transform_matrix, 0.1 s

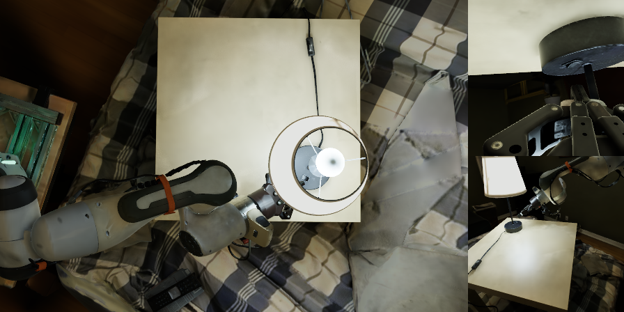R 810 287 504, 59 61 -53, -63 76 17, 0. Camera 651 227 1895, -1 5 -100, 95 33 0
matrix: -0.502 -0.632 0.590 0.810 -0.236 0.756 0.610 0.287 -0.832 0.167 -0.529 0.504; gripper: 0.000

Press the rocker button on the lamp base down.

matrix: -0.511 -0.628 0.587 0.825 -0.225 0.757 0.613 0.300 -0.830 0.181 -0.528 0.501
